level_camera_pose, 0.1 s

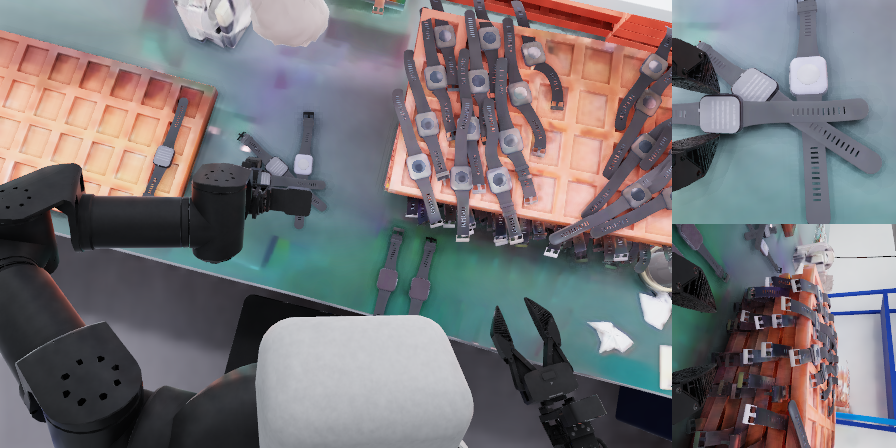R 312 974 26, -27 26 93, 96 0 28, 49. L -167 1103 293, 2 93 38, -13 38 -92, 38. Camera 1122, 0 98 18, 100 0 0
R578743257473526593596500528049 L458776323502593538487538408038

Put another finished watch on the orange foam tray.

R578743257473526593596500528050 L458775323502593538487538408000
